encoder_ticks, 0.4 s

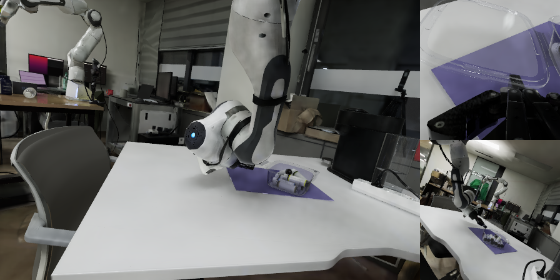R joints 44 59 -30 -99 -76 138 -32, 694 26 44, 56 -73 -39, -79 -61 0, 0. Camera -6 392 275, 94 -29 -20, -27 -95 15
2546,2724,1705,919,1183,3620,1686,0

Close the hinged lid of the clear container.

2526,2585,1703,847,1215,3641,1581,0
